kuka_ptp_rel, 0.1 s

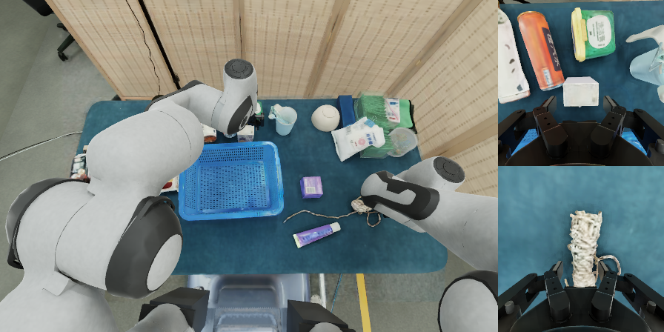R joints -11 20 -9 -137 6 156 7, 465 -425 39, -1 -1 -100, -97 -23 1, 57. L joints -8 37 -8 -96 8 137 -69, 682 70 105, 9 0 -100, 7 -100 1, 74. Camera 244 1 858, 36 5 -93, 10 -99 -1

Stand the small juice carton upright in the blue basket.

R: PTP_REL {A1 0.23, A2 -2.07, A3 -0.39, A4 -0.22, A5 -0.71, A6 -1.83, A7 0.47}
R: GRIP(57.3)
L: PTP_REL {A1 -0.11, A2 1.50, A3 0.05, A4 2.19, A5 -0.28, A6 -1.58, A7 0.50}
L: GRIP(74.0)
